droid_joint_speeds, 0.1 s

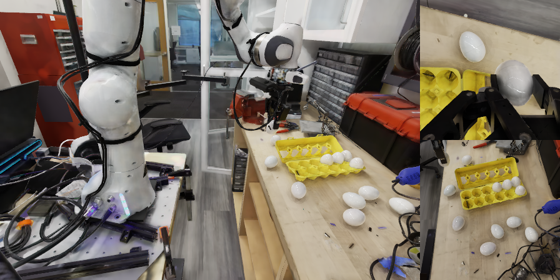R joints 18 11 11 -123 -4 133 18, 490 265 159, -2 -2 -100, -23 97 -1, 44. Camera 226 -481 478, 2 88 -47, 100 -1 2

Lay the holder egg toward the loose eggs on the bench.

[0.14, 0.29, 0.06, 0.47, -0.01, -0.39, 0.18, 0.96]
